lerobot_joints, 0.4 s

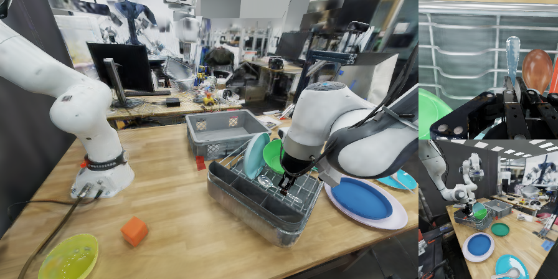R joints 20 26 6 -131 -14 158 5, 471 230 101, 3 -5 -100, -54 84 -6, 8. Camera 187 577 536, 80 -24 -55, -27 -96 2
{"j1.pos": 19.8, "j2.pos": 26.2, "j3.pos": 5.9, "j4.pos": -131.1, "j5.pos": -14.3, "j6.pos": 157.8, "j7.pos": 5.2, "grip.pos": 9}

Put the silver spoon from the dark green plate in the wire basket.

{"j1.pos": 22.4, "j2.pos": 30.2, "j3.pos": 3.3, "j4.pos": -128.2, "j5.pos": -16.5, "j6.pos": 159.9, "j7.pos": 8.1, "grip.pos": 0}
